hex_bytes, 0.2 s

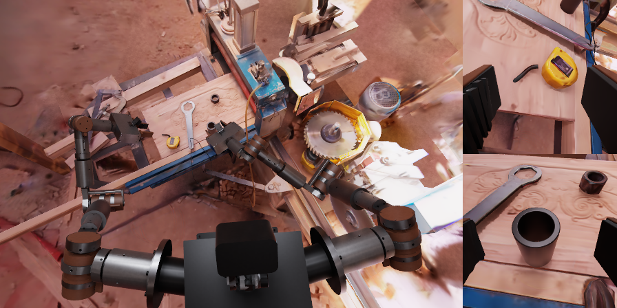R -86 1197 540, -47 57 67, 82 0 57, 72. L -380 1169 520, 71 68 19, 51 -31 -80, 51. Camera 1291, -1 94 33, 100 1 0

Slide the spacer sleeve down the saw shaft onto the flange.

7D08189138008008000008008008008008008004AF
